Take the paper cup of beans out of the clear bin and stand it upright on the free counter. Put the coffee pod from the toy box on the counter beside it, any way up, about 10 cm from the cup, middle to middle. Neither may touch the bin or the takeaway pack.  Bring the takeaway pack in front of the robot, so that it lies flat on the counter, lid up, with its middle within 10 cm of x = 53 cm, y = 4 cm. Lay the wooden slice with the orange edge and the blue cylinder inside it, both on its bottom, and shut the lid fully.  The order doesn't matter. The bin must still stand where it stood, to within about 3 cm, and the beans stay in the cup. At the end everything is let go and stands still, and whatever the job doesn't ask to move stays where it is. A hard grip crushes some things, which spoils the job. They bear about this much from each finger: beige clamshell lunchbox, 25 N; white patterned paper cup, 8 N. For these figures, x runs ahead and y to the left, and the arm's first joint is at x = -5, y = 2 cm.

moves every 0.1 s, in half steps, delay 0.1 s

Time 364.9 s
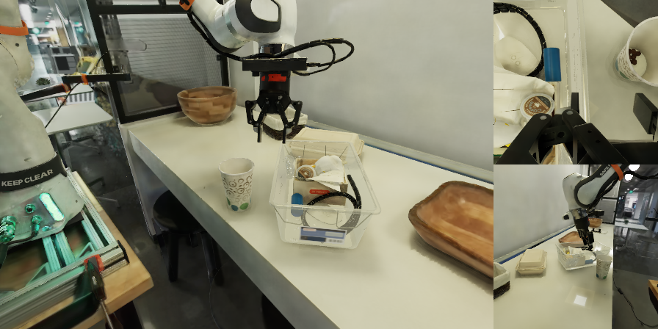C527 R514563402491594466403500524058e423439390

R591496504540492487500
R582500506536492488500
R581516502534494489500
R572534503530494490500
R568546507527494490500
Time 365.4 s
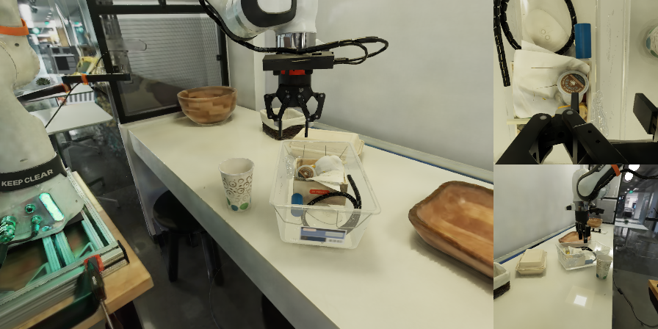C527 R526560401498599485403501522058e424439386

R562548506523494490500
R546550505515494494500
R535548506509496496500
R525544506508496497500
R522542509505498496500
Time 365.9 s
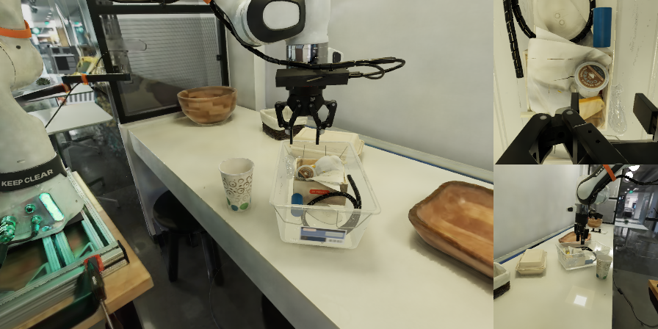C527 R533565401502600497402502521058e428442384

R519540506505498496500
R520540503
R518540501
R517534502
R517528502
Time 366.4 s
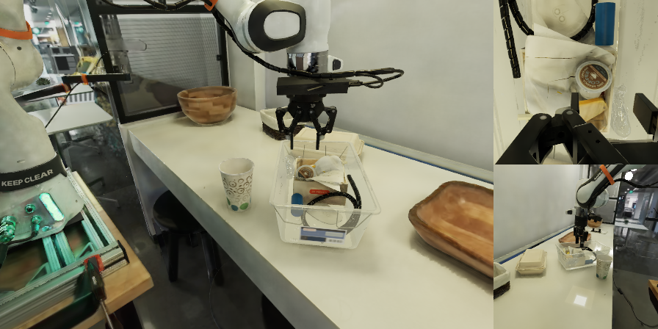C527 R533568402502600498402502520058e430444384

R517522502
R517520502
R517520502
R514520502
R510514500
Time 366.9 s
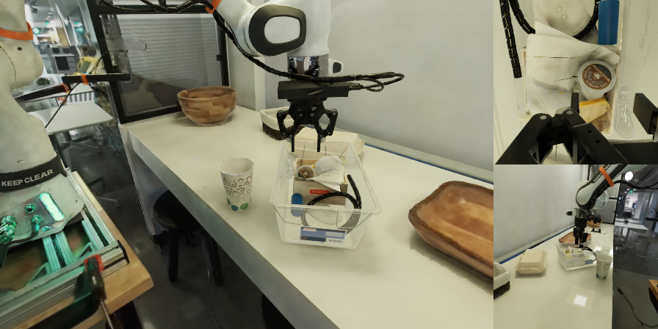C527 R534570402503600498402503520058e431444384

R507508500
hold
hold
R498496501
R496496501
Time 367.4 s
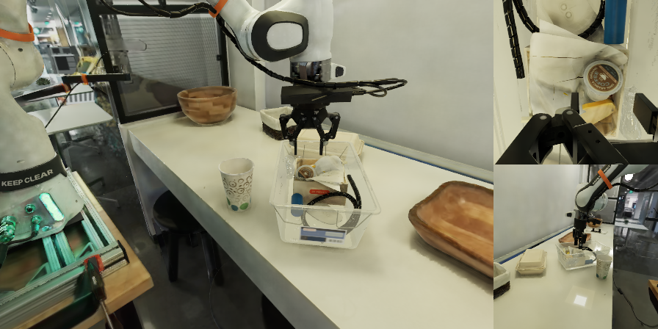C527 R536572402504600499402504520058e433446384

R496498501
R494498499
R496498498
R496498498
R496498498
R496498498
R494512499
R494528499
R494542499
R497550500
R502552499
R503540498
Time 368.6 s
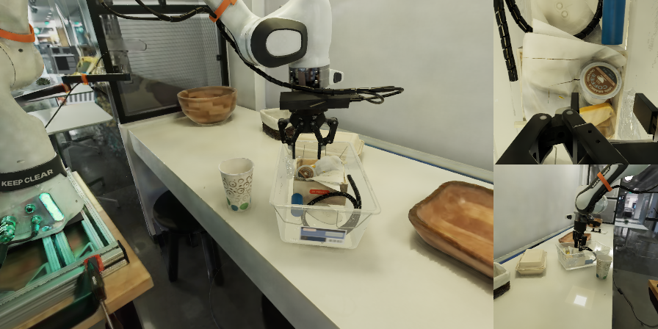C527 R535576402503600500402503520058e434447384

R503532498
R505526496499498498500
R505526496
R505524496
R505526496
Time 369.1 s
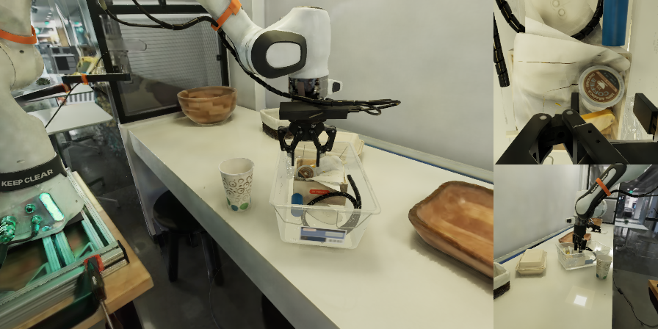C527 R534581402502600500402502520058e436449384

R506528495
R506524495
R506520495
R506514495
R506510495
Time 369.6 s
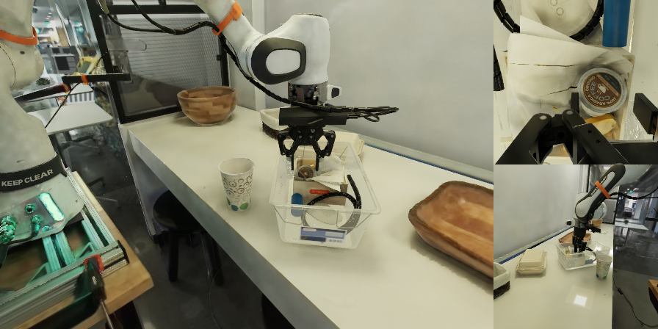C527 R534583403502600500402502520058e437450384

R506508495
R505504494
R504502495
R503500498
hold
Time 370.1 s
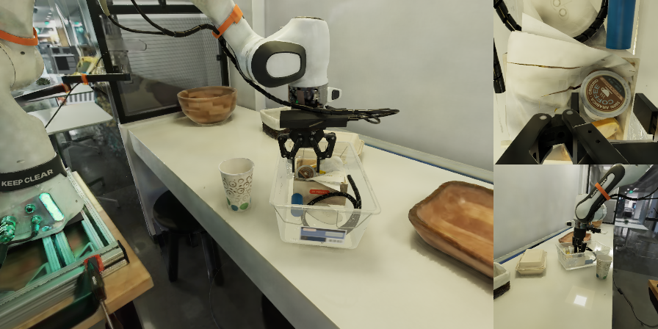C527 R535585402503600500402503519058e438451384

R503500500500500500479
R503500500500502500479
R501500502500502500482
R501500502500502500489
R500492497500502500489
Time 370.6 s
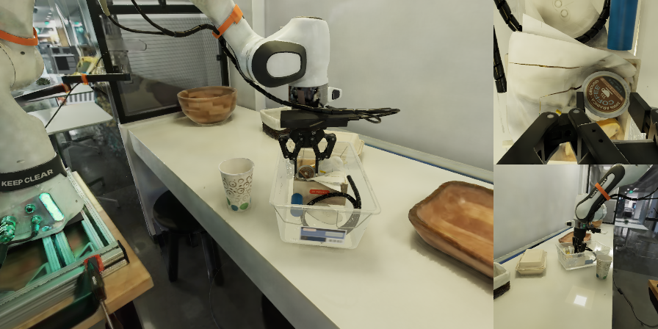C527 R535585402503600500402503519049e438451384

R498486494500502500489
R497468490
R495452486
R490418487
R485388486
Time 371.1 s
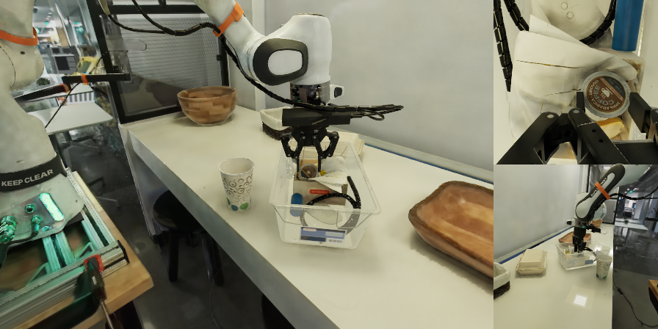C527 R537582401505600499402505519049e437450384

R479366488
R474358489
R471376494
R470398497502498506490
R471436502502498506490
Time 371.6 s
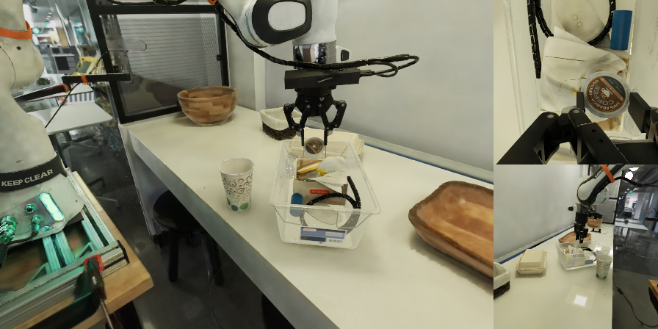C527 R538562398506600498402506520049e430443383

R472466503505498506490
R475484506505498506490
R475492506505498506490
R475492506505500506490
R475492506505500506490
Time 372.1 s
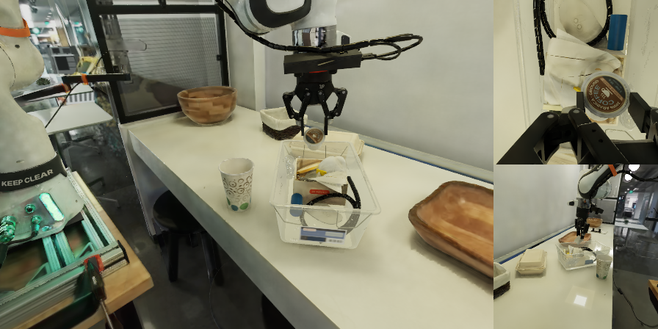C527 R538557398506600497402507519049e427441382

R479492506504500505490
R482490503
R488492501
R490496500
R494498499
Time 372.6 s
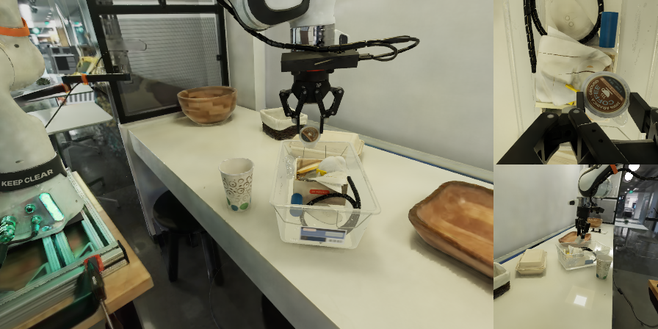C527 R535556399503600499402503519049e426440382

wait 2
R503502500
R504502499
R504502499
R504502499
R504502499
R506502501
R504502502
R486494508495504504490
R468486517490508507490
R440480527483514510490
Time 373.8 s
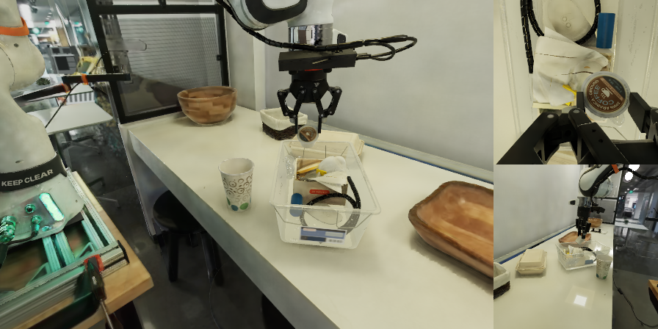C527 R534556399503600499402503519049e424439382

R419474536475518514490
R410472537471520514490
R404478535469522516490
R403486530468522514490
R405492526468522514490
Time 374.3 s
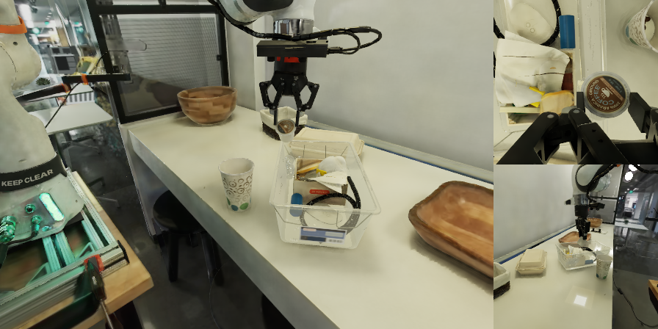C527 R520553406492599488404496528049e421437386

R405504524465522514490
R407510522464522512490
R413514520466522511490
R416522518463522510490
R419532516463520510490
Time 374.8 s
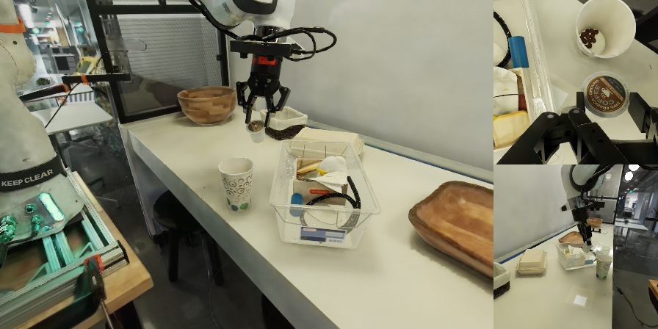C527 R502555413479594473409491540049e418437390

R428536514463520510490
R435550514463518510490
R440560510460518510490
R449562506462518509490
R458570501460518510490
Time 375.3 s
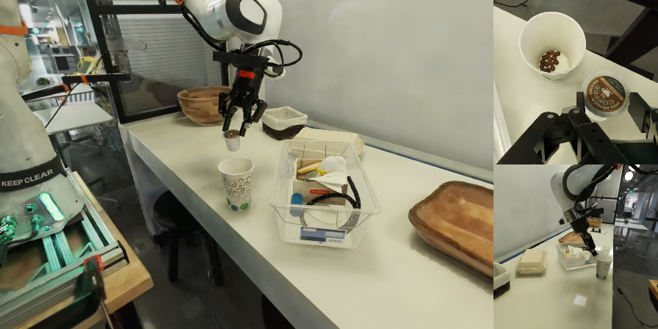C527 R486562417467585460414491551049e421439395

R468576497458516511490
R478572494460516510490
R491576492466512505490
R504574489474508502490
R510566487479504498490
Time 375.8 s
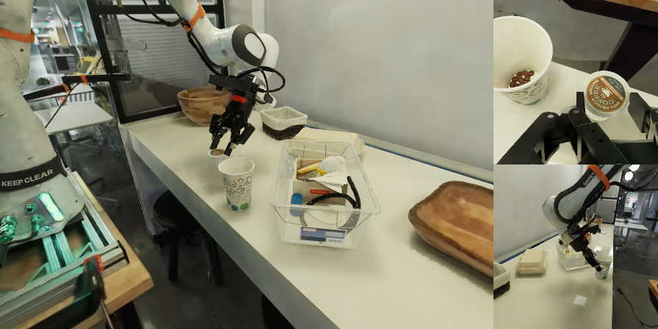C527 R477576416456574450420492559049e430448401

R515554486482502496490
R518538491485502494490
R521532494487500492490
R522530496488500491490
R522530496491500492490
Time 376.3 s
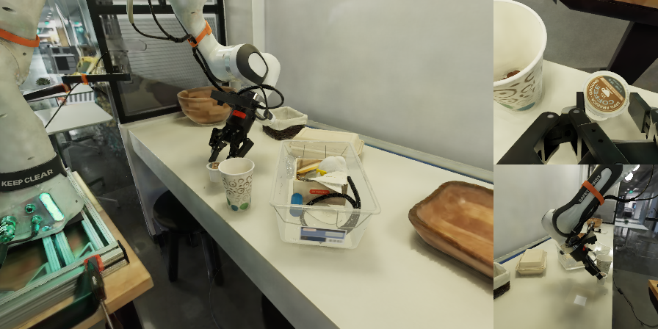C527 R475584415453570447421493561049e435454404

R522530496491500492490
R522524496491498492490
R522526496491498492490
R523526498492498489490
R523528498492498489490
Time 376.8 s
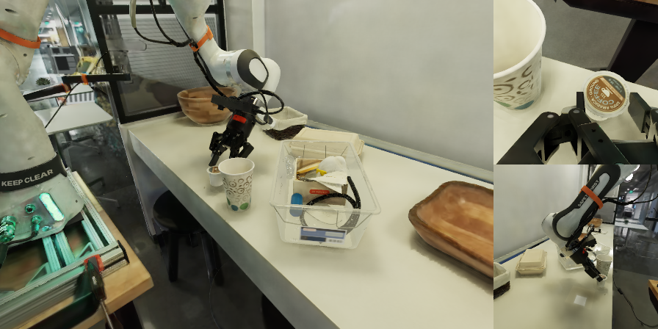C527 R475587415452570447421493561049e436455404

R523524498490500490490
R522518496491500492490
R522514496491500492490
R522512496491498492490
R520510497491498492490
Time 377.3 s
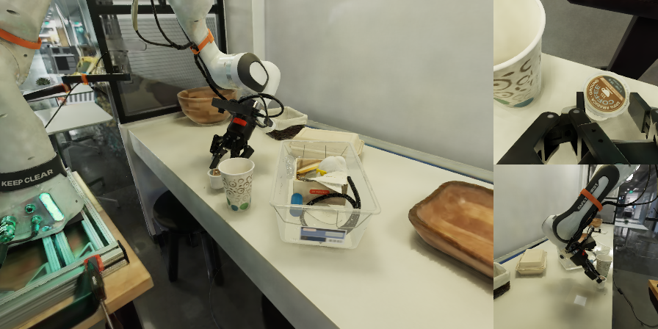C527 R475589415452570447421493561049e437456405

R522510499491498492490
R517510500494498492490
R513508500495500494490
R507506500
hold
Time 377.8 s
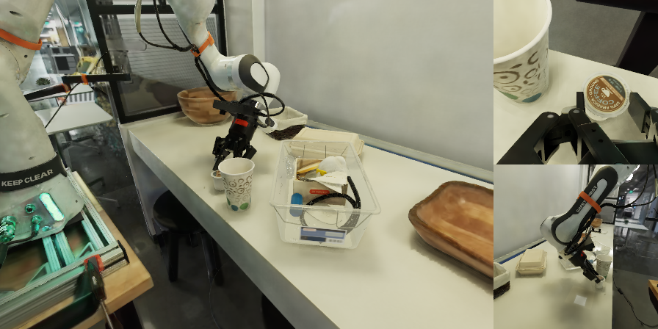C527 R478590414455570444421498561049e437458406

hold
hold
hold
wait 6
R497498500501500502515
R497498500501500502516
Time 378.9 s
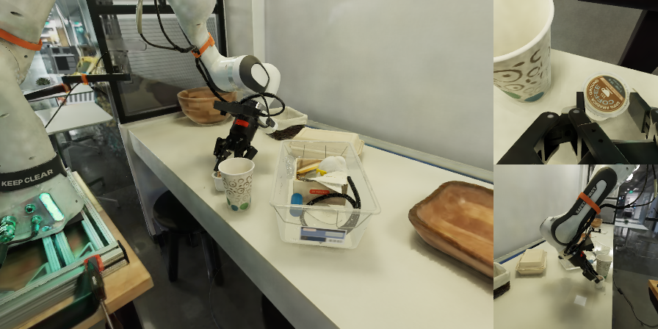C527 R478591414456570444421499561049e437458407

R497498500501500502516
R497498500501500502507
hold
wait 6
R507484512
R515468524
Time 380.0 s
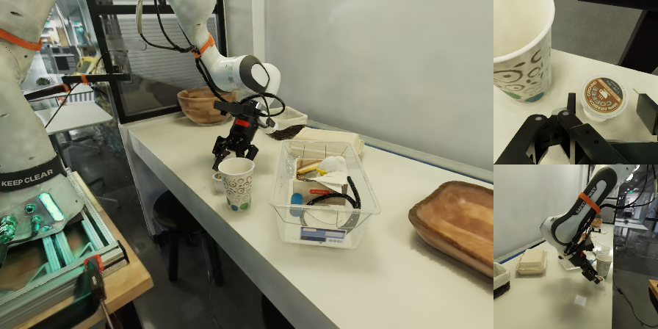C527 R478591414456570444421499561064e437458407

R537444542503502490525
R556424555503506480525
R573416560505512466523
R581416562504518459514
R583430558505520456505
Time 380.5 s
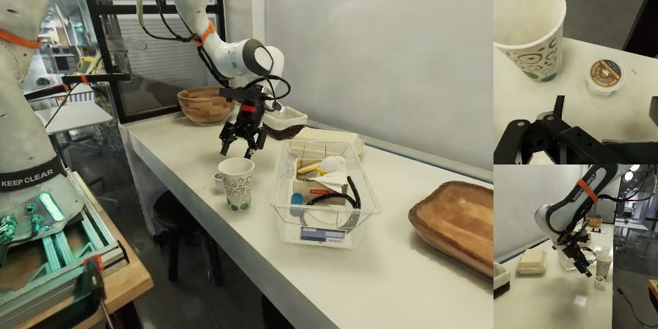C527 R487582421462576448422504562086e435455406

R585448554506520455500
R572466543506518461500
R576476538505518464500
R582480536506518461500
R578484531504516465500
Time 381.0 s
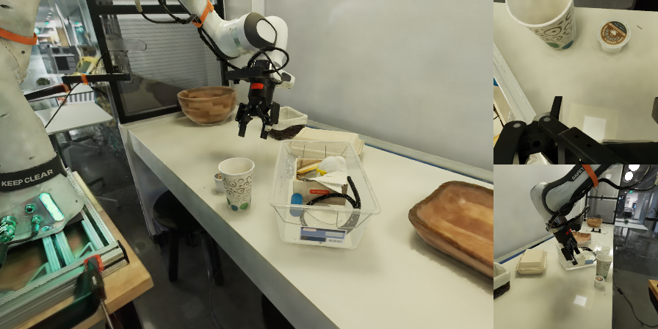C527 R501572430476587456431517571088e431450404

R584482532505516464500
R590482530506516461500
R583484528505516464500
R588486527505516464500
R592488529507518462500
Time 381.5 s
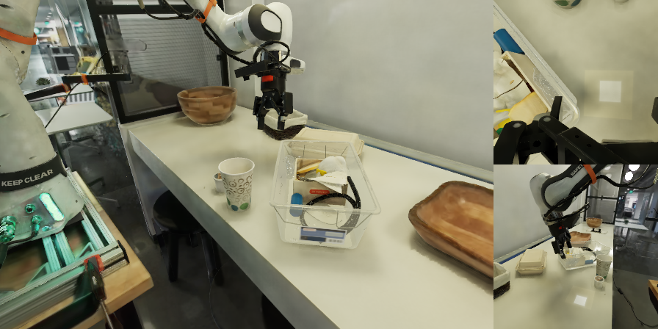C527 R516569435491593464443525578088e431450404

R585490526506516465500
R590494527508516464500
R594498529508518464500
R588502527508516467500
R594508529510518467500
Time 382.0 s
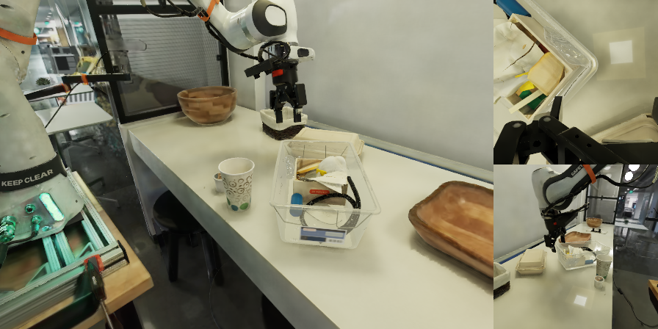C527 R530565439507596472456528585088e432451404

R601512532512518466500
R593514528509516468500
R597516530510516467500
R601518532512518466500
R593516530512516469500
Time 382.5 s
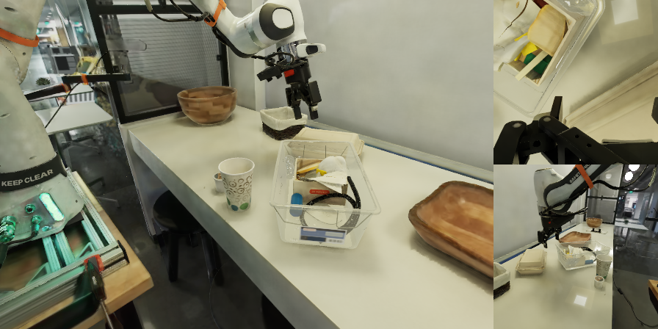C527 R545565443523595480469526591088e434454404

R597518530513516470500
R603520530516518468500
R593520528513516470500
R597524530514516469500
R601526532516516468500
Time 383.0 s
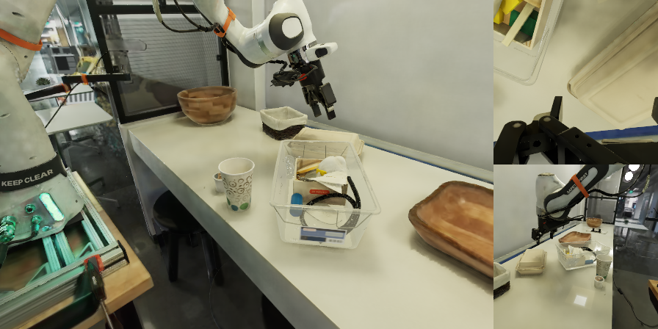C527 R561565446538592488482519597088e439459406

R593524530516514471500
R596528531517514470500
R601530532519516468500
R591530532517514472500
R588534531517512472500
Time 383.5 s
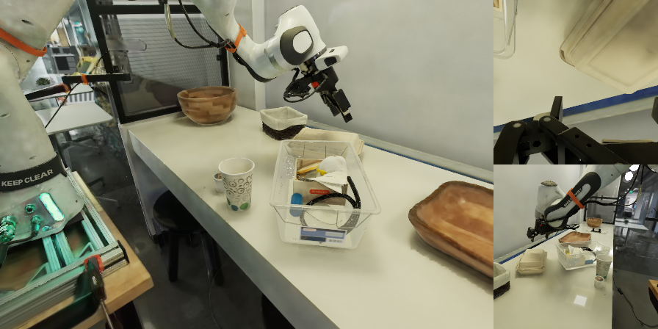C527 R576567449552585496494508599088e444468407

R581536534516510475500
R574534532515510476500
R566534531513508480500
R552528529508506484500
R540528527508504487500
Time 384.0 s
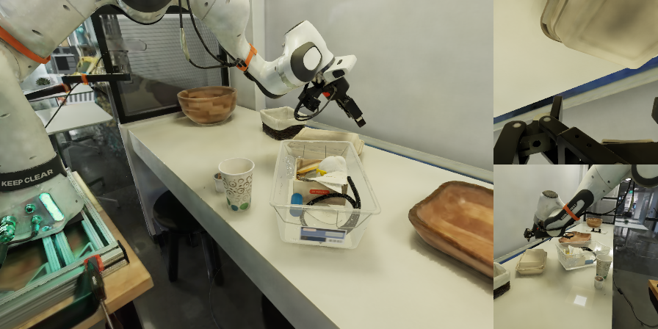C527 R587570451562579501500499600088e449478408

R534528525509504488500
R528530524507504490500
R527530522507504490500
R524530522506504491500
R522530523506504491500
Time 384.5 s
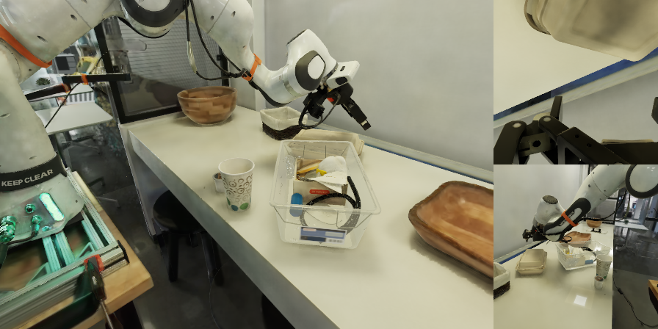C527 R593572452566575503503493600088e451485409

R520528523506502491500
R514524522504502492500
R508522521
R506518521
R502516523
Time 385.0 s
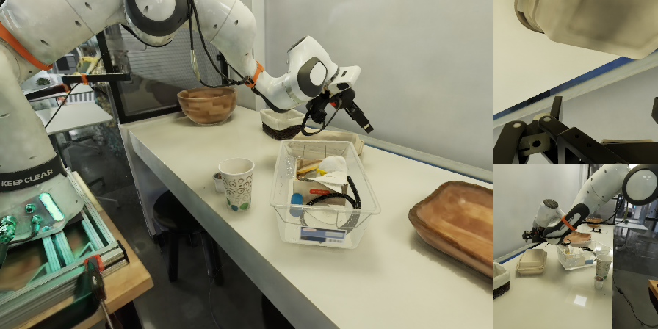C527 R595574452569572504504490599088e452490409

R501516522
R500516520
R500512513
R502506506
hold
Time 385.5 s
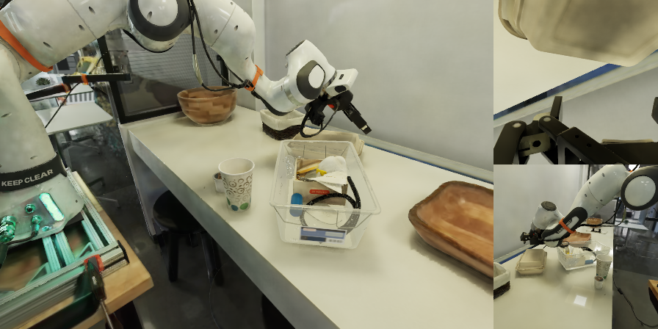C527 R595576455570572504504490599088e452492411

R504498495
R501498494
R498498497
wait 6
R495520504500496503500
R493538510500494503500
R492556513500494503500
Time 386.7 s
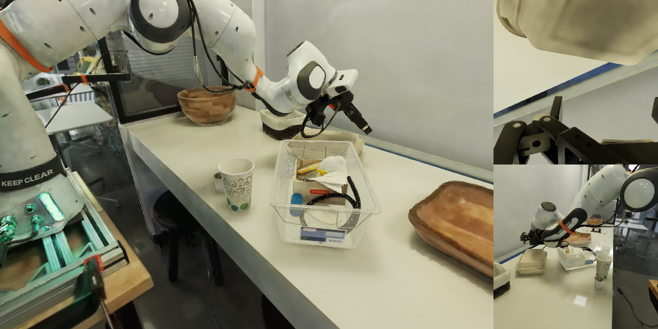C527 R596577455570571504504490599088e452494411

R494568512498492501500
R493558510497494500500
R490546510499494498500
R482524509
R470510507499496498500
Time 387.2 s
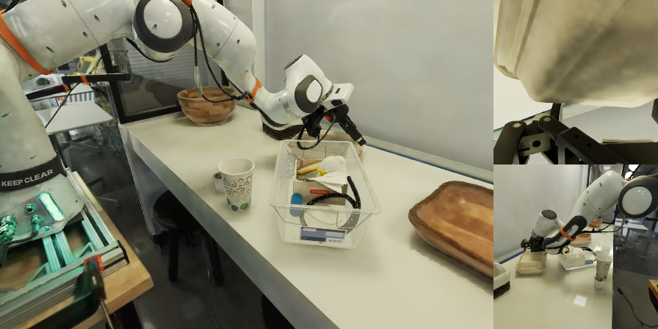C527 R593587456568573506502490599088e452497412

R455504506497498502500
R438502504498498507500
R420498503498500511500
R404498499498502514500
R391496494498504517500
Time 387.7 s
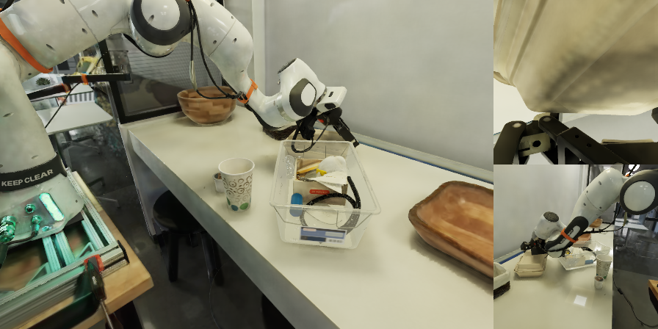C527 R587588458568573508500488599088e451493414

R380496493498508521500
R400492490496506518500
R398490487497510520500
R392492483496514521500
R410494483496512518500
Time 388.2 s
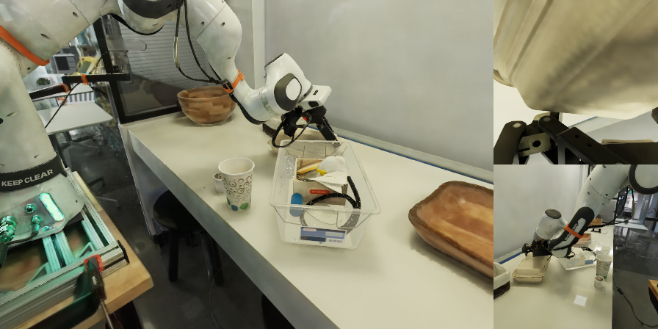C527 R572589459561579507505487599088e445481417

R402494483496516521500
R396494481495520524500
R413494480496518521500
R403494480494522522500
R394496479494528525500
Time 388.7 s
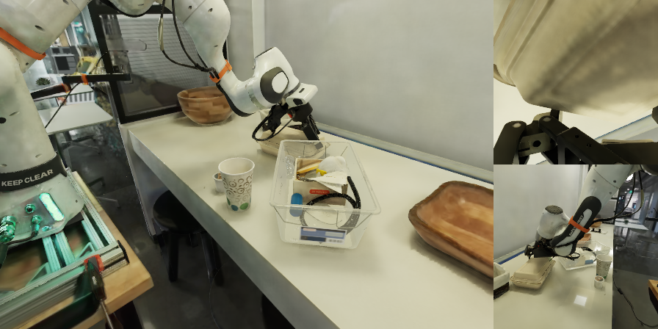C527 R559589458553585503515488598088e440472418

R411496482494524522500
R403496480494526522500
R397496480495530524500
R414494479494526519500
R406494478495530524500
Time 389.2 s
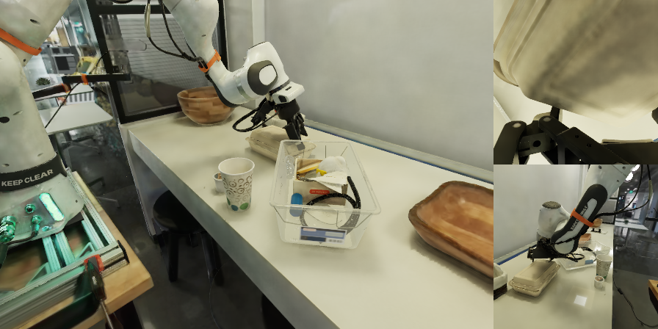C527 R545590457543590495531491595088e434464419

R399496476496534525500
R418494477497528520500
R410492480498532521500
R400494480500536523500
R415492484500530520500
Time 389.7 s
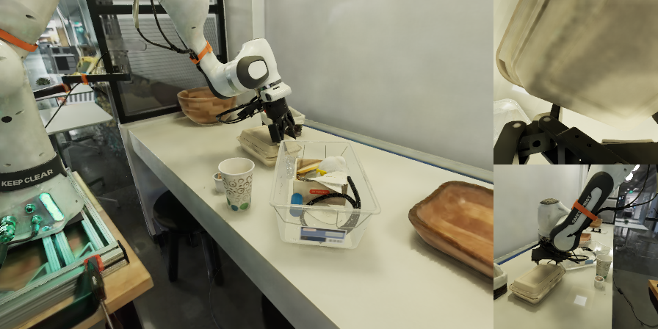C527 R532591454531594488548496588088e430459419

R406492485503532520500
R398490484507536520500
R415490486505530516500
R409490486506532515500
R405490486508534517500
